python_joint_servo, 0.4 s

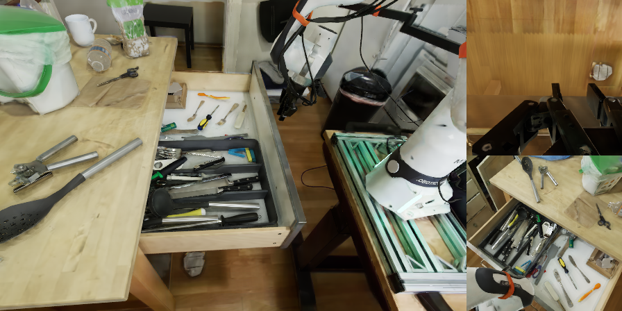R joints -45 28 -7 -139 63 166 -119, 256 -386 -127, 20 1 -98, -8 100 0, 30. Camera 499 358 457, -6 -66 -75, -100 0 7
arm.servo_j([-0.788, 0.492, -0.129, -2.418, 1.103, 2.891, -2.070])
arm.gripper.move(0.030)

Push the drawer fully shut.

arm.servo_j([-0.741, 0.514, -0.126, -2.383, 1.082, 2.892, -1.995])
arm.gripper.move(0.029)
